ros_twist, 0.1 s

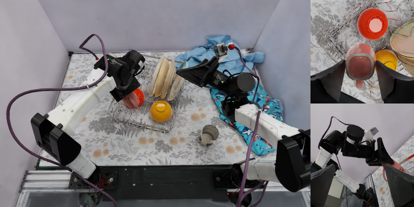R 292 -57 362, 40 86 33, 66 -2 -75, 91. L 309 159 216, 47 25 -84, 62 -77 12, 56. Camera -128 22 849, 52 2 -86, 0 -100 -2

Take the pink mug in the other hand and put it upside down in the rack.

right_twist: {linear: {x: -0.008, y: 0.000, z: 0.017}, angular: {x: 0.01, y: -0.14, z: 0.03}}
right_gripper: {position: 0.091}
left_twist: {linear: {x: -0.010, y: 0.017, z: -0.017}, angular: {x: 0.27, y: -0.05, z: -0.07}}
left_gripper: {position: 0.036}
